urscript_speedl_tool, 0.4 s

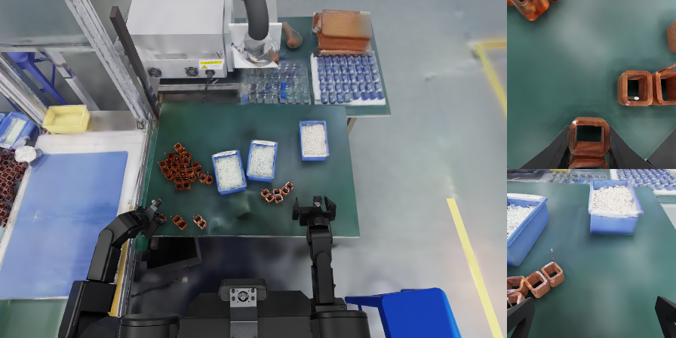R 201 1084 412, -2 39 92, 100 -3 4, 99. L -347 1147 361, 38 84 39, 71 0 -70, 30. Camera 1175, 0 90 44, 100 0 0

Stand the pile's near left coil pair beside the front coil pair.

speedl(in_tool([0.000, 0.000, 0.000, 0.00, 0.00, 0.00]), a=5) # right
rq_move(2) # right
speedl(in_tool([-0.001, 0.000, 0.000, 0.00, 0.00, 0.00]), a=5) # left
rq_move(215) # left
